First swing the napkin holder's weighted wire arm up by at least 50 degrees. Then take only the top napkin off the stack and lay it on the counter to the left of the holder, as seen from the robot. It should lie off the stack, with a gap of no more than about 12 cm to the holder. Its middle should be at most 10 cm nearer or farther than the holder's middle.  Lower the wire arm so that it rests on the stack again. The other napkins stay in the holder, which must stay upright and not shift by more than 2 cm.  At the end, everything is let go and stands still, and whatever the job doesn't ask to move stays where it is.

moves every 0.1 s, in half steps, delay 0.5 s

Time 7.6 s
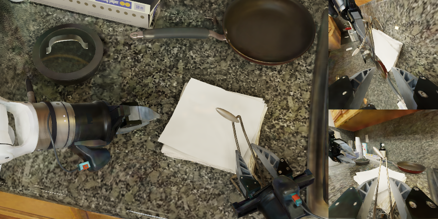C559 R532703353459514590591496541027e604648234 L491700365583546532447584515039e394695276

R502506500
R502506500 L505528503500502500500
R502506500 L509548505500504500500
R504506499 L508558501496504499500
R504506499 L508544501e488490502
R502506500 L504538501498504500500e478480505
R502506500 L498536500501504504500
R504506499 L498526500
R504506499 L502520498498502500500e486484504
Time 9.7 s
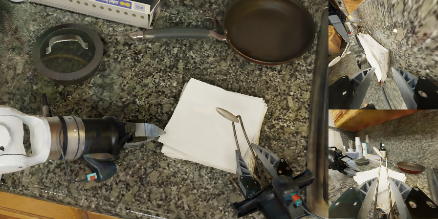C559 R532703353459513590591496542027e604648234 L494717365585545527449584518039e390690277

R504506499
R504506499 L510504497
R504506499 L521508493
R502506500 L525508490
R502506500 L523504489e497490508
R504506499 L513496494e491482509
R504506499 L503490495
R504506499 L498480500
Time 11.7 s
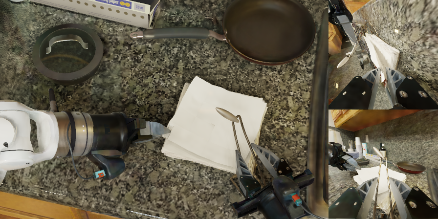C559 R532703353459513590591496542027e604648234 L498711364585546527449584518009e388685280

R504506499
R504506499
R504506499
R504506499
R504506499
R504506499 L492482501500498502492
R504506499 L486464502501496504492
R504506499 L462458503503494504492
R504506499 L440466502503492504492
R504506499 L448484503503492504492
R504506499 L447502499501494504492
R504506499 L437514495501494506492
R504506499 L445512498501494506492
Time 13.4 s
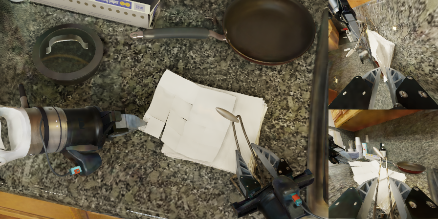C559 R532703353459513590591496542027e604648234 L483705364581549534445582515009e379678274

R504506499 L442530490501492504492e471462466
R504506499 L448532491501494506492e476466473
R504506499 L452532490501496506492
R504506499 L450532491499494504492
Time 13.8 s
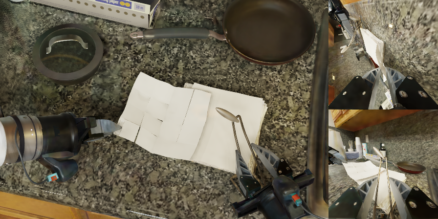C559 R532703353459513590591496542027e604648234 L473709364577551538441580512009e373673267

R504506499 L451532493499494504492
R504506499 L459522496501494504492
R504506499 L463518497499496504492
R504506499 L471514496499498504492
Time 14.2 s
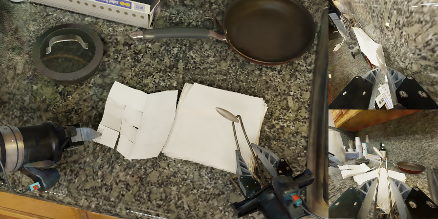C559 R532703353459513590591496542027e604648234 L463714363575551542440579511009e369668262

R504506499 L476510499
R504506499 L482508499500498502492
R504506499 L488508498
R504506499 L490506497
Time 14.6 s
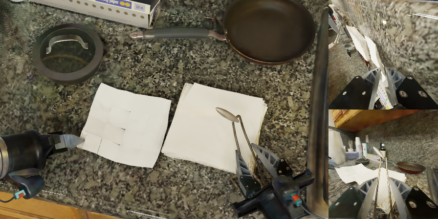C559 R532703353459513590591496542027e604648234 L455719362572553544438578508009e366663258

R504506499 L488506500500498500492
R504506499 L484508500
R504506499 L484508498498498502492
R504506499 L488506498
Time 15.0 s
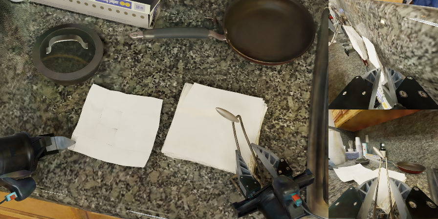C559 R532703353459513590591496542027e604648234 L451720362571554546437577508009e365661257

R504506499 L496502499
R504506499
R504506499
R504506499
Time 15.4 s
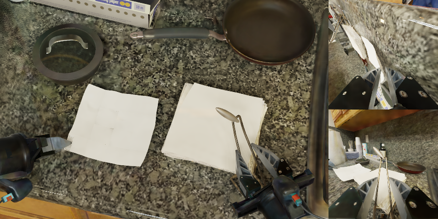C559 R532703353459513590591496542027e604648234 L449721362570554546437577507009e365660257

R504506499
R504506499
R504506499
R503510506487500496500 L500500500500500500523
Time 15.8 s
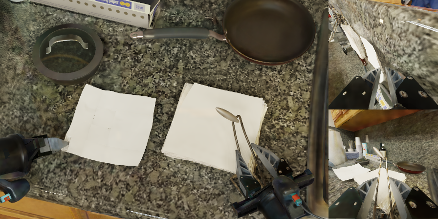C559 R532703353459513590591496542027e604647234 L448721362570554546436577506008e365659256

R502514512477500491500 L500500500500500500523
R498516516470502488500 L500500500500500500516
R495518521466502487500
R491518521464500485500 L480500501
R489516520466498485500 L460498504
R487500526470498486500 L451484499
R486490532472498488500 L458466492
R486488532476500487500 L474448485
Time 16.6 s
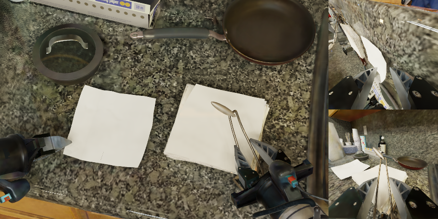C559 R531705357462534586591497542028e604644236 L448721362570554546436577506029e365658256

R488488528483500490500 L486446484
R491488523487500492500e481488539 L494452483
R494488517493500495500e489496522 L497470490
R491494521485500494500 L498488498
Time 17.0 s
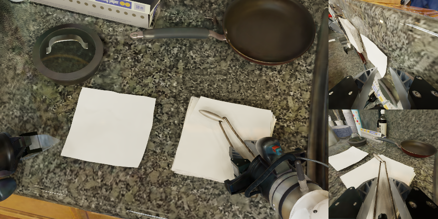C559 R530712359466561572590499543027e601638245 L441717361570554546437577506029e364653254

R491506521474500489500
R491494523487498494500
R493496519489500493500
R496504513483500492514
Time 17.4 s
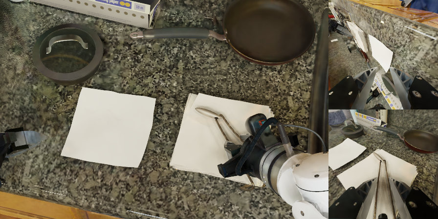C559 R529712362471571564590498543027e596633256 L439708358570554546436577506029e363644252

R500500500500500500500 L500500500
R500500500500500500494
R497506492494498499487
R489494506500498500492
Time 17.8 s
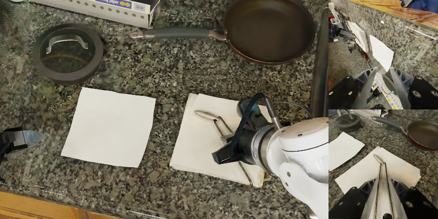C559 R528716364476582551590500543022e591630263 L439708358570554546436577506029e363643251

R497492505502500500495
R497492505502500500495
R493492509502500500495
R490492516502500502505
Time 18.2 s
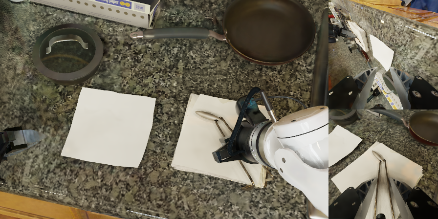C559 R528717364477585547590500544027e589629265 L439708358570554547436577506029e363643251

R489494520
R489494520
R490494514
R492494513
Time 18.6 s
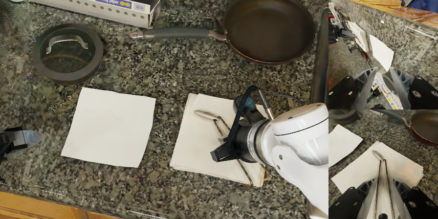C559 R528717364477585547590500544027e588629267 L439708358570554546436577506029e363643251

R490494516
R490494516
R490494514
R490494514
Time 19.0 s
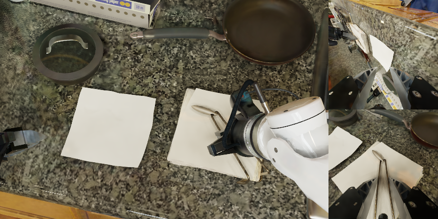C559 R527717367477585548590500544027e586629269 L439708358570554546436577506029e363642251

R491496509e489490508
R495496505e492490503
R498494502
R498494502
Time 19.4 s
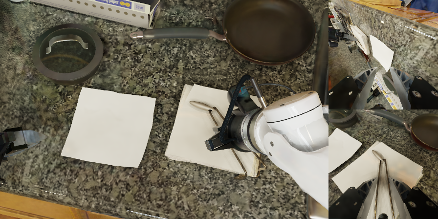C559 R526717370477585548590500544027e585629271 L439708358570554546436577506029e363642251

R496494503
R496494503
R496496503
R498496502
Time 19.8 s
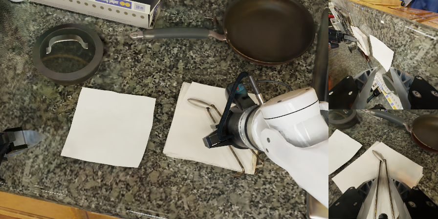C559 R525717371477585548590500544027e584628272 L439708358570554546436577506029e363642251

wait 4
R500498500500500500516
R500498500500500500516
R506482487500500500510
R511468476
R518442467
R519428459
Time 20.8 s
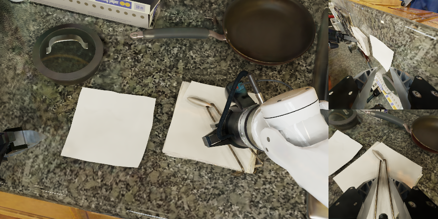C559 R524716371477584548590500544032e584627271 L439708358570554546436577506029e363642251

R511450476
R501484492
R501504494
R501504496
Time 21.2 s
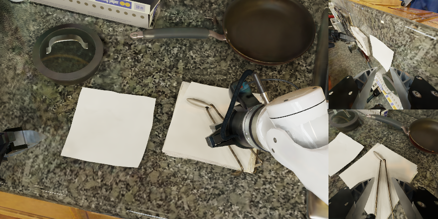C559 R527710367477585548590500544042e586625267 L439708358570554546436577506029e363642251

R502504498
R502504498
R502504498
hold
